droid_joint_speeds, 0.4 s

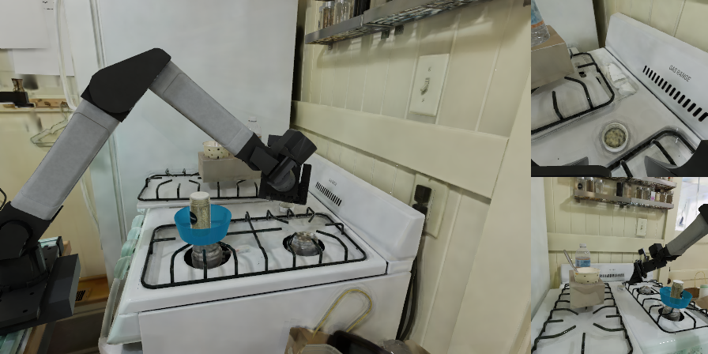R joints -7 127 87 -2 -48 -33, 544 42 76, 59 67 -44, 75 -66 -1, 69. Camera 175 -539 367, 44 84 -31, 89 -45 4

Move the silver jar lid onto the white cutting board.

[0.08, 0.14, 0.08, 0.11, 0.05, 0.05, 0.07]
